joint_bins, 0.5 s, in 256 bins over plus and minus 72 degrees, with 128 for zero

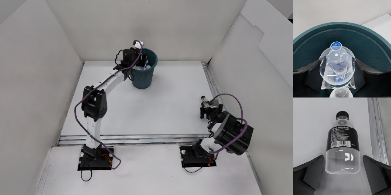R joints -42 83 9 46 -36 -33, 279 -441 34, 93 -4 -38, 6 -97 25, 81. L joints -25 124 107 5 6 1, 585 23 241, 85 -49 -20, -50 -86 0, 56. Camera -109 10 854, 52 -2 -86, -2 -100 1

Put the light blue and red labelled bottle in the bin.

128 128 128 128 128 128 200 128 128 128 127 128 128 229
